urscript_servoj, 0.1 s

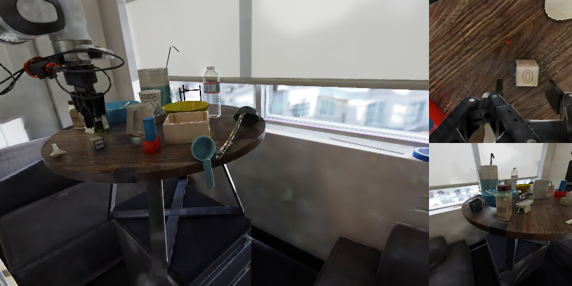R joints -2 -33 6 -150 2 118 5, 367 26 70, 0 -2 -100, 4 100 -2, 53. Camera 70 -610 241, 75 55 -37, 58 -81 -5
servoj([-0.0381, -0.5729, 0.1113, -2.6112, 0.0421, 2.0509, 0.0916])
rq_move(103)

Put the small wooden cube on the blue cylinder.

servoj([-0.0278, -0.5639, 0.1173, -2.6172, 0.0605, 2.0646, 0.1046])
rq_move(102)
